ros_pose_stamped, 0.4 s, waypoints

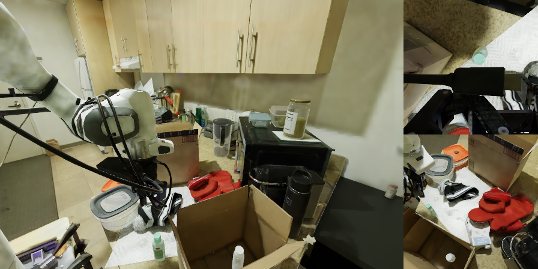R 343 -64 223, -7 -12 -99, -27 96 -10, 52. Camera 187 -458 611, 65 67 -36, 72 -70 0
pose: {position: {x: 0.3430, y: -0.0644, z: 0.2226}, orientation: {x: 0.134, y: -0.989, z: 0.056, w: 0.042}}
gripper: {position: 0.0525}

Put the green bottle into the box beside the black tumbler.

pose: {position: {x: 0.3419, y: -0.0880, z: 0.1072}, orientation: {x: 0.123, y: -0.989, z: 0.065, w: 0.045}}
gripper: {position: 0.0517}
